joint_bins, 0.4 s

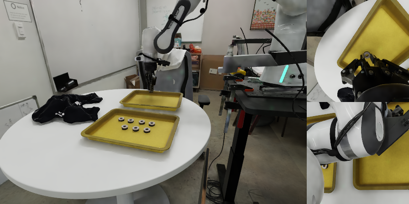R joints -11 50 7 -102 -11 152 -31, 633 -46 66, 0 0 -100, -57 82 0, 25. Camera 403 872 342, 21 -91 -36, -97 -22 -1

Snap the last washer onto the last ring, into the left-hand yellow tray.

134 116 129 115 129 129 140 0
